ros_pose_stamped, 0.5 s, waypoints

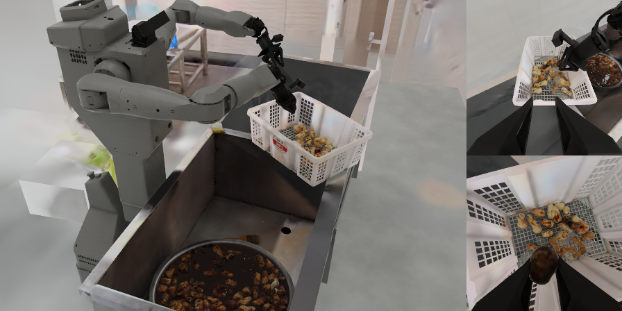R 615 289 185, 37 32 -87, 65 -76 0, 32. L 511 447 313, 66 -43 -61, -55 -84 -1, 39. Camera 968 -1457 1149, -28 78 -56, 94 34 0
right_pose: {position: {x: 0.6146, y: 0.2890, z: 0.1852}, orientation: {x: -0.907, y: -0.337, z: -0.237, w: 0.089}}
right_gripper: {position: 0.0316}
left_pose: {position: {x: 0.5111, y: 0.4474, z: 0.3134}, orientation: {x: 0.859, y: -0.259, z: 0.424, w: 0.123}}
left_gripper: {position: 0.0387}

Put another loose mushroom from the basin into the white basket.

right_pose: {position: {x: 0.6209, y: 0.3204, z: 0.0819}, orientation: {x: -0.908, y: -0.370, z: -0.188, w: 0.054}}
right_gripper: {position: 0.0289}
left_pose: {position: {x: 0.5112, y: 0.4473, z: 0.3133}, orientation: {x: 0.859, y: -0.258, z: 0.424, w: 0.123}}
left_gripper: {position: 0.0401}
